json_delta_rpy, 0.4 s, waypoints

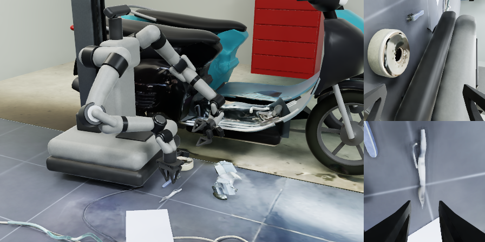R 305 -184 85, 1 0 -100, 94 -33 1, 32. L 298 201 126, -38 -86 -34, -15 -31 94, 90. Camera 848 -1605 905, -31 89 -34, 94 33 0

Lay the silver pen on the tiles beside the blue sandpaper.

{"right": {"position": {"x": -1.5, "y": -1.1, "z": -0.7}, "rotation": {"roll": -0.1, "pitch": 0.2, "yaw": -0.1}, "grip": 0.37}, "left": {"position": {"x": 0.2, "y": 0.3, "z": -0.2}, "rotation": {"roll": 0.1, "pitch": 0.2, "yaw": 0.2}}}
